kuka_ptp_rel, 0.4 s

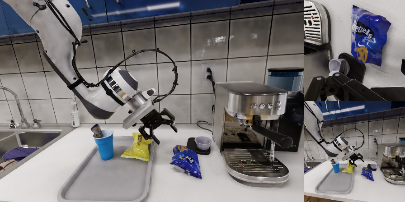R joints 28 33 -47 -127 -35 159 14, 538 -265 113, 4 -60 -80, -5 79 -61, 87. Camera -3 -337 414, 94 22 -25, 21 -97 -7

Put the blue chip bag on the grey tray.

PTP_REL {A1 -1.78, A2 2.86, A3 0.47, A4 -0.11, A5 -0.19, A6 3.13, A7 0.83}
GRIP(86.8)
